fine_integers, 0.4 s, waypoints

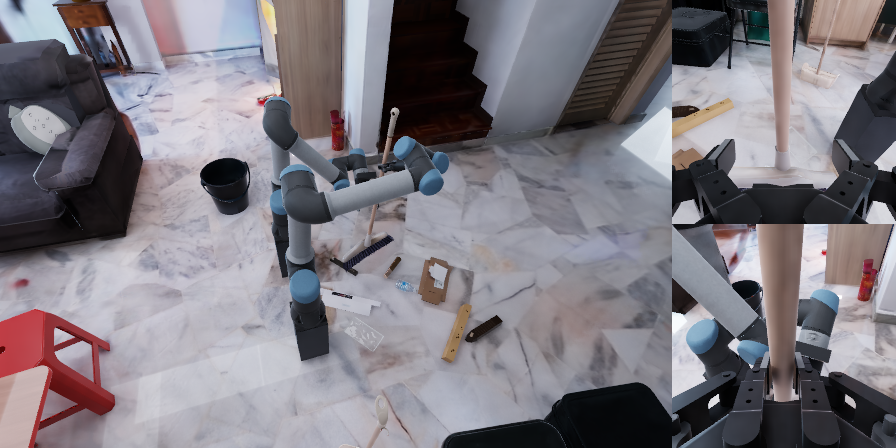R 414 39 797, -34 78 -53, 94 32 -12, 18. L 384 92 513, -8 -86 -50, -99 4 10, 85. Camera -94 -995 1653, 19 66 -73, 96 -28 0
41443,3916,79674,-13297,-17366,-5910,1818,38391,9204,51267,15768,-15406,7946,8493

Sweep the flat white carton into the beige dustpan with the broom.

41467,3915,79654,-13412,-17298,-5999,44,38125,2814,48228,13354,-16642,6858,8495
